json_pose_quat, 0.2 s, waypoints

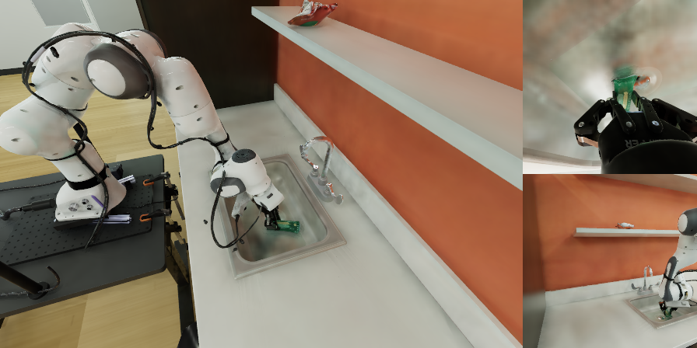R 589 -239 26, 28 -14 -95, 44 90 0, 40. Camera 383 -715 778, 21 69 -69, 95 -31 -1
{"arm": {"position": [0.589, -0.239, 0.026], "rotation": [0.156, 0.224, 0.962, -0.034], "gripper": 0.040}}

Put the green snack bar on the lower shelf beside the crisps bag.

{"arm": {"position": [0.586, -0.238, 0.023], "rotation": [0.153, 0.224, 0.962, -0.035], "gripper": 0.000}}
